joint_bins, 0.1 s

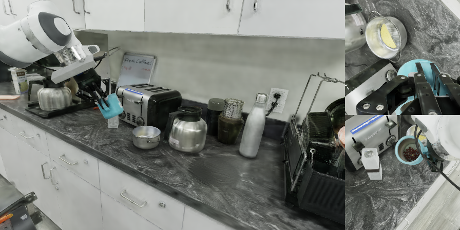R joints 5 -16 16 -149 -32 149 -6, 474 129 174, 41 -23 -88, -67 58 -46, 15. Camera 128 -470 394, 74 58 -35, 64 -77 8

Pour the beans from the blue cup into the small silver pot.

121 130 131 129 113 128 132 0
